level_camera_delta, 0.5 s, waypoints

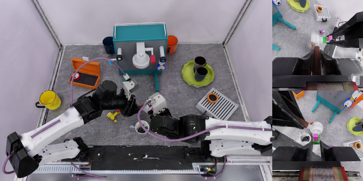R 69 749 295, -38 56 74, 85 -12 52, 26. L -10 736 327, 84 48 26, 44 -32 -84, 22. Camera 952, -2 87 49, 100 2 0

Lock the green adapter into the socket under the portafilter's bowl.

R498501502499502503474 L500501501500500501478
